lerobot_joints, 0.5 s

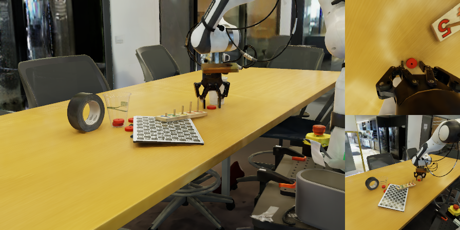R joints -19 29 -13 -112 9 142 17, 528 -327 10, 0 -1 -100, 82 57 -1, 58. Camera -34 1153 349, 43 -87 -23, -90 -44 -2
{"j1.pos": -18.9, "j2.pos": 29.3, "j3.pos": -13.2, "j4.pos": -112.4, "j5.pos": 9.2, "j6.pos": 142.5, "j7.pos": 17.4, "grip.pos": 65}

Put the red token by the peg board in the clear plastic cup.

{"j1.pos": -18.9, "j2.pos": 28.9, "j3.pos": -13.2, "j4.pos": -112.8, "j5.pos": 9.0, "j6.pos": 142.5, "j7.pos": 17.5, "grip.pos": 65}
